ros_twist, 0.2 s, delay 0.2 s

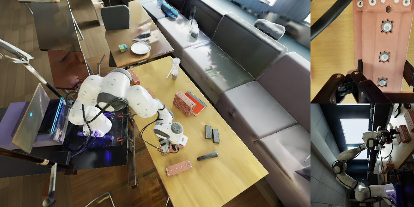R 544 -186 91, 2 1 -100, -25 97 0, 61. Camera 379 -481 1173, 6 53 -84, 100 -10 1

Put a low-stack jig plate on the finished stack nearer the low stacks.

twist: {linear: {x: 0.003, y: -0.012, z: -0.023}, angular: {x: 0.00, y: 0.00, z: 0.00}}
gripper: {position: 0.020}
